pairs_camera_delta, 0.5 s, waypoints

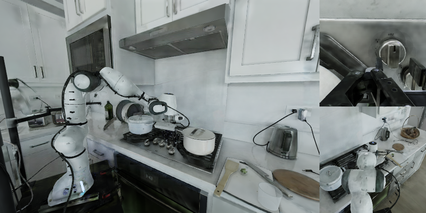R 81 257 807, 7 98 19, -83 -5 55, 40. Camera 459, -1 -99 -16

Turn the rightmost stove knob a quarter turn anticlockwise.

position x=+1 y=+27 z=+4 rotation rx=-0.4 ry=+0.0 rz=-0.1 grip=-1
